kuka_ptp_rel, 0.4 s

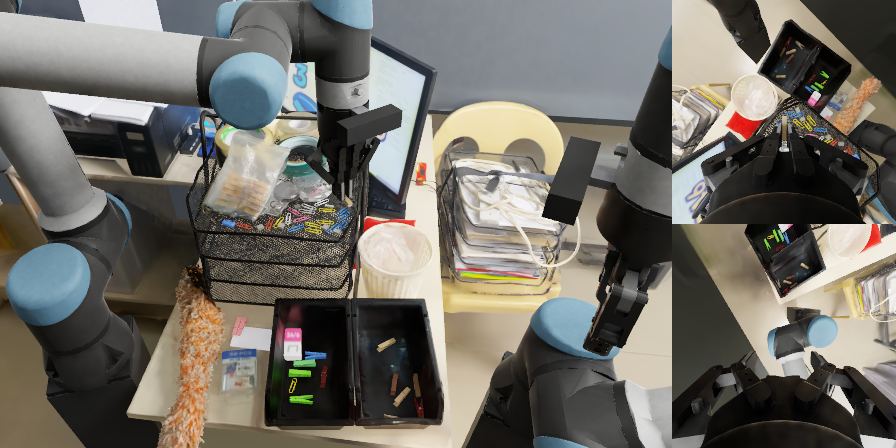R joints -160 -141 105 -49 -90 19, -128 -327 409, 0 -8 -100, 91 -41 3, 85. L joints -197 -95 101 -98 -93 57, 167 -43 305, -4 -3 -100, -63 78 0, 7. Camera -448 -87 794, 73 6 -68, 10 -99 2

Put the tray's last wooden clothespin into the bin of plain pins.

L: PTP_REL {A1 -5.57, A2 -0.81, A3 -1.20, A4 1.30, A5 0.46, A6 -16.09}
L: GRIP(0.0)
